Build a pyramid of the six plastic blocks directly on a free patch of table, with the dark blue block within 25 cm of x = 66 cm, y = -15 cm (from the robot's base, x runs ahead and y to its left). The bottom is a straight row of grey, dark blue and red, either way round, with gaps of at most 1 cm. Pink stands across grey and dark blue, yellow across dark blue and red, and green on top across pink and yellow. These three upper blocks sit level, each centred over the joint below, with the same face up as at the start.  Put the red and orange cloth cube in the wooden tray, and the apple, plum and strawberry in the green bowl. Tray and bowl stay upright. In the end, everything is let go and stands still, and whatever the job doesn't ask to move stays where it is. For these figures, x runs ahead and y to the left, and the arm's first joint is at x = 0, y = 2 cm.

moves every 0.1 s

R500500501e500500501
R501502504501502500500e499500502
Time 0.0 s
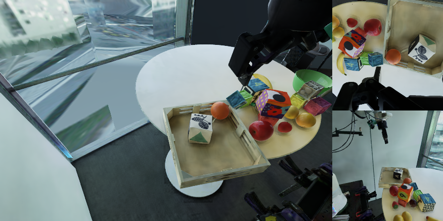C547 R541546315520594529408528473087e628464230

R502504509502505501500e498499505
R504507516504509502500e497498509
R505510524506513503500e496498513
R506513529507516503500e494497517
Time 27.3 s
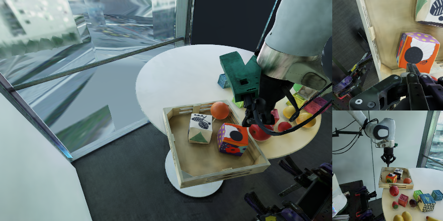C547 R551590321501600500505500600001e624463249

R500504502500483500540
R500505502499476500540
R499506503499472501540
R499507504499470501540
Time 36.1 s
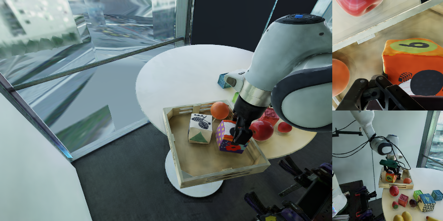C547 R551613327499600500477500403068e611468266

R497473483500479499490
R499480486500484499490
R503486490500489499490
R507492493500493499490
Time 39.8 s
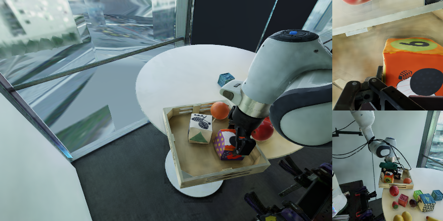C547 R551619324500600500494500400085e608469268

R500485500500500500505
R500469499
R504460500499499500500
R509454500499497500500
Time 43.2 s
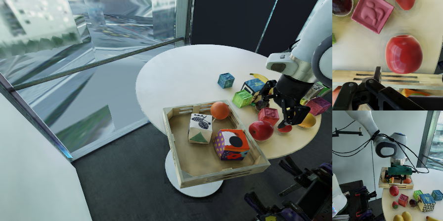C547 R584607340500600498523498403087e623464262

R501503504502498500500
R499502504
R499502504
R499502504
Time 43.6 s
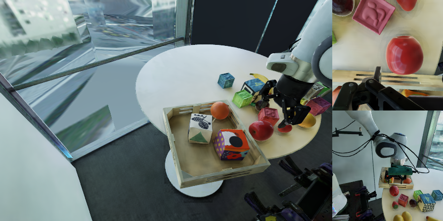C547 R584607340500600499523499403087e623465262

R500502503
R501502501
R501501501
hold
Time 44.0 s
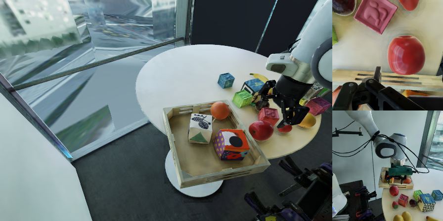C547 R584608341500600500524500403087e623465262

hold
hold
R501512499
R500525497
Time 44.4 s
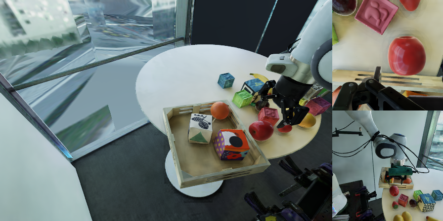C547 R584608341500600500524500403087e622465263

R500537497
R500544497
R499547499
R498547500
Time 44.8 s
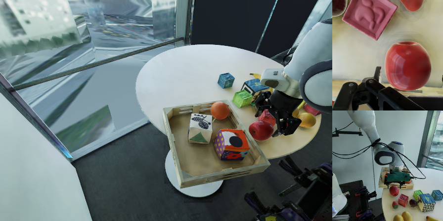C547 R585620340501600501525501403087e617468271

R497537501
R497527502
R497514504
R497505505
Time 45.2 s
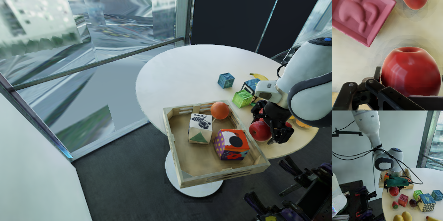C547 R585629339501600500525500403087e613471278

R497500505
R497499505
R497499504
R498500503
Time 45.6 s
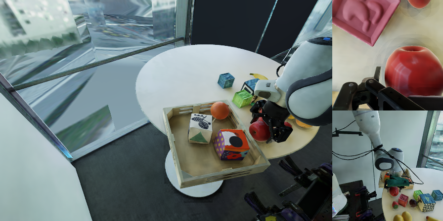C547 R584628340500600501524501403087e612471278

hold
hold
R501501499499500500460
R501501499499500500460
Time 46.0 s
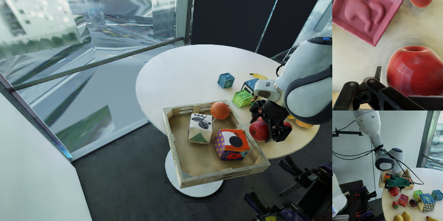C547 R584629340500600500524500403081e612472278

R500500499499500500460
R500499499500500500460
R500500499500500500460
R500500499500500500460
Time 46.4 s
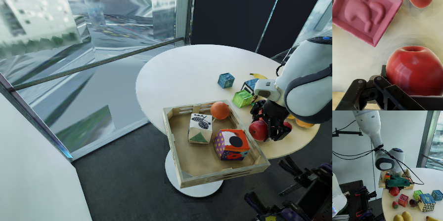C547 R584628340500600500524500403072e613471278

R500493499500500500460
R500486499
R502469501
R505452503
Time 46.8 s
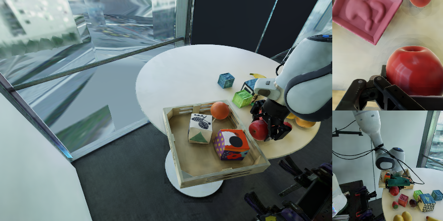C547 R584626340500600499524499403072e614471277

R515438511501498500490
R526431517
R536427521502497500490
R541428523502496500490
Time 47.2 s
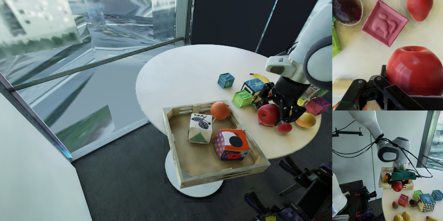C547 R589609346499600499526499404072e622466267

R532447515501497499490
R520467507
R509485499
R504496497
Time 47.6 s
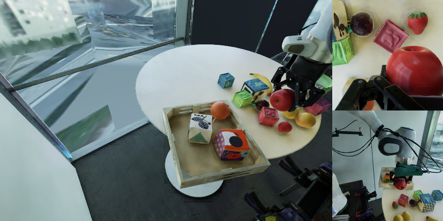C547 R595599350499600499527500404072e627464260

R503498497
R503498498
R502498498
R501498498
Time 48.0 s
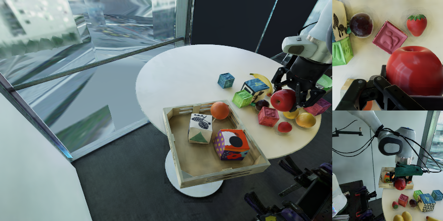C547 R596599349500600499529499404072e627464260

R501498498
R500498498
R500498498
R500498498
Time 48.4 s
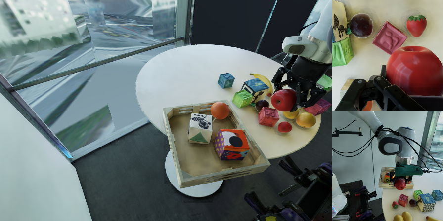C547 R596599349500600500529499404072e627464260

R500499498
hold
hold
hold
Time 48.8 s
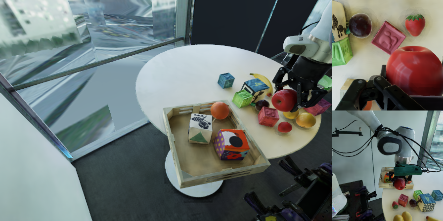C547 R596598349500600500528500404072e628464259

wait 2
R503499507e499501503
R513496523e496502512
R529493547e494505525
R549490574e492510542
R572491595500497499490e492516560
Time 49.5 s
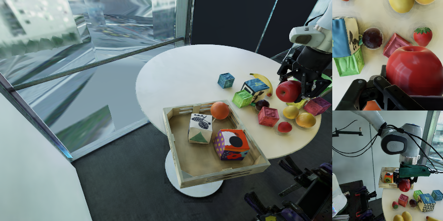C547 R604594360500600502527502404072e628464263

R592495606499496499490e496523574
R569503580498497500490e497521564
R574508577497496501490e504526569
R579510573496495502490e512531570
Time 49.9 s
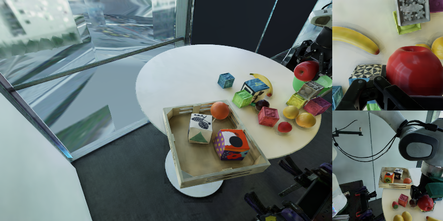C547 R632591383503600502527501404072e629469277

R592510574497494503490e520536571
R598511568497495503490e527538567
R586514555498495504490e529537558
R558516540498495504490e523531545
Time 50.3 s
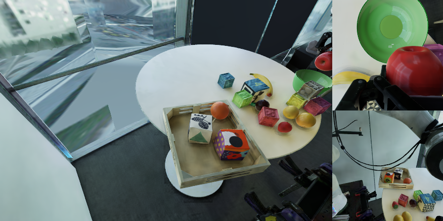C547 R662590398504600501529500404072e635475290

R525516528499495505490e515523531
R502513520499496505490
R491511515499496505490
R490509511500497504490
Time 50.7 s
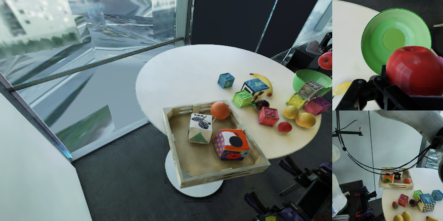C547 R667591401503600500530499405072e637479295

R493509509500497504490
R495510507500498504490
R497509506500498504490
R500507505
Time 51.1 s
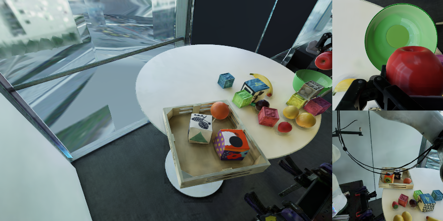C547 R666593403500600500532500405072e638480297

R501504503
hold
hold
R498498499
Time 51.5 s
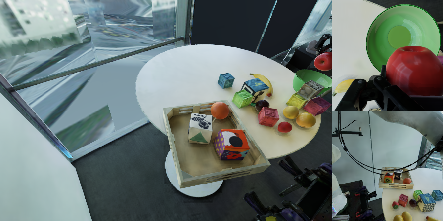C547 R666594404499600500533500405072e638481298

R498498499
R499499498
R500499498
R500499498
R500499498
R500499498
R500499498
R503507501
R506514504
R506528504
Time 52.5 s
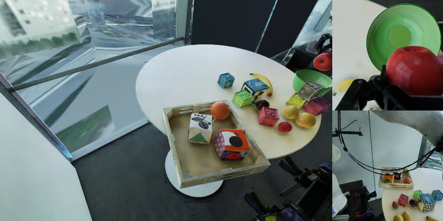C547 R666595404499600500532500405072e639481298

R506541505
R505536507
R504527507
R503514507
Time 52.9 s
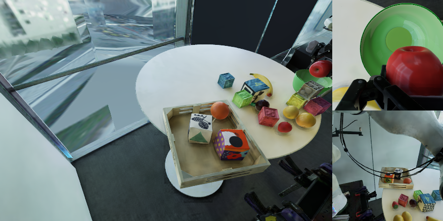C547 R667603403499600498532499405072e639484302

R503505507
R502517508
R502532507
R502539505
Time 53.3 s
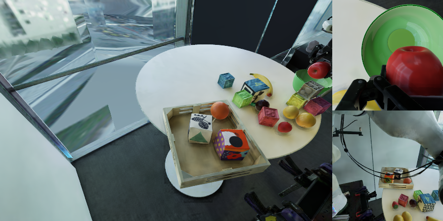C547 R667607404499600499532500405072e639486303

R502548503
R501552503
R501546503
R501537503
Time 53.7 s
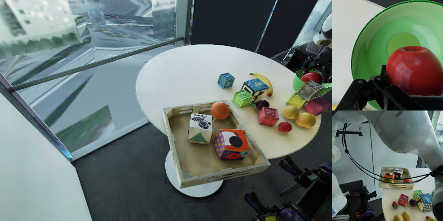C547 R667620404499600499532499405072e640491308

R501527503
R501515504
R501508505
R501504505
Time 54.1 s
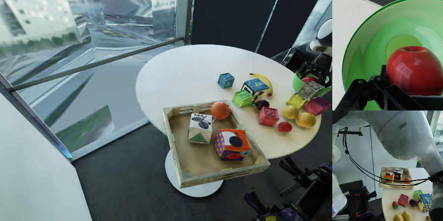C547 R667625404499600499532499405072e640493310

R500503505
R500503505501499500514
R500504504501499500512
R501504504501499500512
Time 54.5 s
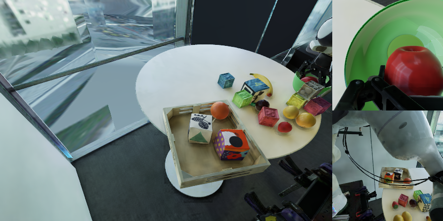C547 R667625405499600500532500405080e640494310

R501504503500500500507
R501483502
R500462501
R499447498
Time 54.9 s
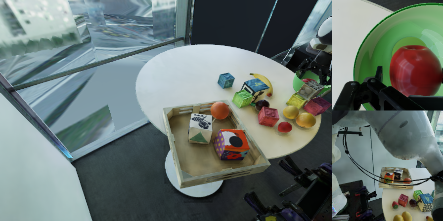C547 R667621407499600501533501406084e640493309

R497437492
R493437481498506499500
R489441472498512499500
R490460471497512498500
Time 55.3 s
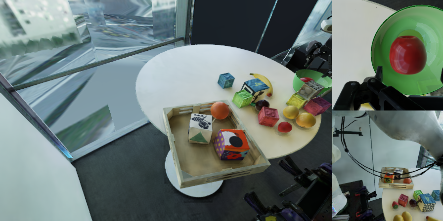C547 R666605408497600503528504404084e640486304

R492477472496509498500
R496491476496505497500
R499498480496504497500
R500499483496503497500
